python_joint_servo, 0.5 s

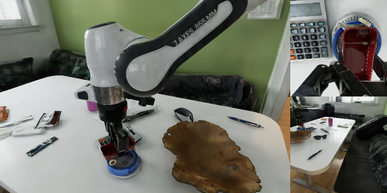R joints 6 57 35 -79 -37 126 -30, 618 380 71, 0 -1 -100, -98 19 0, 50. Camera 249 570 433, 70 -57 -43, -64 -77 -2
arm.servo_j([0.104, 0.989, 0.618, -1.375, -0.640, 2.191, -0.525])
arm.gripper.move(0.050)

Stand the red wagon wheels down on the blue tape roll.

arm.servo_j([0.110, 0.986, 0.618, -1.384, -0.633, 2.198, -0.515])
arm.gripper.move(0.010)
